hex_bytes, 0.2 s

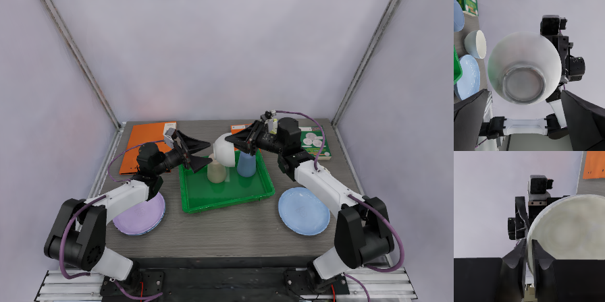R 1 559 494, -88 7 47, 10 99 3, 6. L -78 613 482, 85 -2 53, 0 -100 -2, 83. Camera 882, -1 78 62, 100 2 0

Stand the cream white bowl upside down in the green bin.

800800800800800800FFF7E57FF83A80A7E1808081
